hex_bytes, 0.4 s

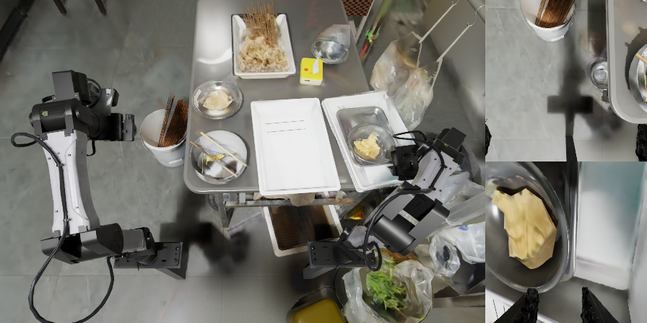R 481 820 430, -7 87 48, 11 49 -87, 30. L -339 645 435, 2 88 47, 100 -2 0, 94. Camera 952, 0 88 47, 100 0 0

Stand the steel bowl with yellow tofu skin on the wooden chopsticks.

82E8179A081280C80BABE800800800800800800000
